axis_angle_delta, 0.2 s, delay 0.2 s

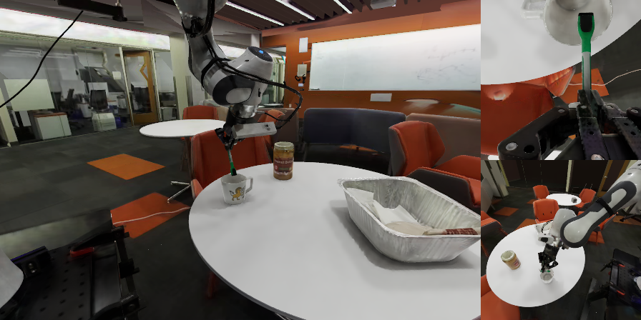R 595 281 205, 2 57 -82, -100 7 3, 9. Camera 214 -420 422, 49 81 -32, 85 -53 -3

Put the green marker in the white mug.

position: 0.3 1.0 0.1; rotation: 0.84 -0.31 0.44 4.7; gripper: 0.0
